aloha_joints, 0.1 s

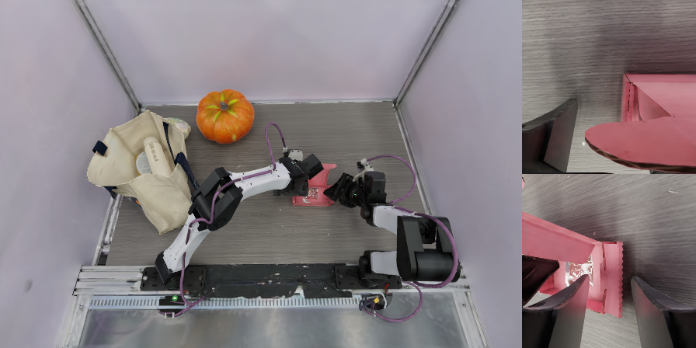R joints -2 76 18 17 -24 26, 285 -230 32, 70 39 -60, -3 -82 -57, 45. L joints -56 131 103 -46 -23 -52, 301 -75 20, 46 1 -89, -2 -100 -2, 66. Camera -168 12 962, 50 1 -87, -1 -100 -2
[-0.976, 2.294, 1.800, -0.799, -0.402, -0.903, 0.75, -0.029, 1.325, 0.307, 0.299, -0.426, 0.445, 0.52]

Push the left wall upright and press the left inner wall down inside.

[-0.976, 2.300, 1.784, -0.777, -0.402, -0.896, 0.76, -0.022, 1.322, 0.319, 0.289, -0.423, 0.456, 0.53]
